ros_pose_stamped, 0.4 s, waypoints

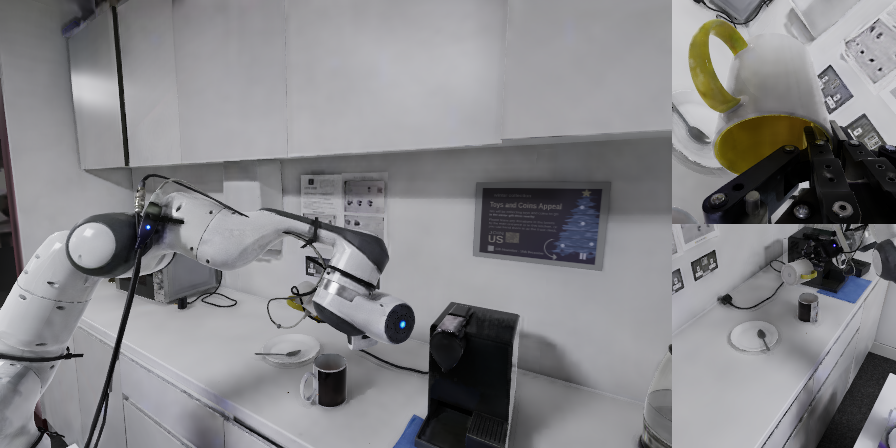R 591 -266 262, 51 84 -17, 66 -26 70, 8. Camera -84 -778 559, 80 59 -12, 59 -81 0
pose: {position: {x: 0.5910, y: -0.2662, z: 0.2621}, orientation: {x: -0.470, y: -0.603, z: -0.640, w: 0.072}}
gripper: {position: 0.0079}

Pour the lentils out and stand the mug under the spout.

pose: {position: {x: 0.5886, y: -0.2643, z: 0.2540}, orientation: {x: -0.483, y: -0.603, z: -0.631, w: 0.070}}
gripper: {position: 0.0000}
